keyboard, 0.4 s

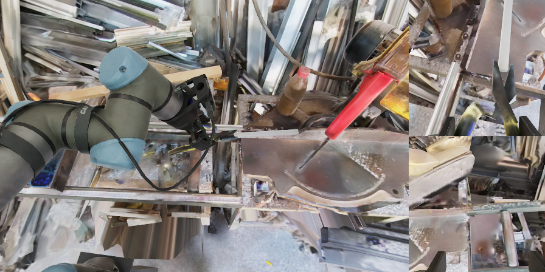R 717 341 201, 4 88 48, 99 1 -11, 88. L 0 531 314, 49 87 11, 21 0 -98, 70. Camera 763, -2 87 49, 100 2 0

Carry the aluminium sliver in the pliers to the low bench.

L> a34 f14 w71 x40
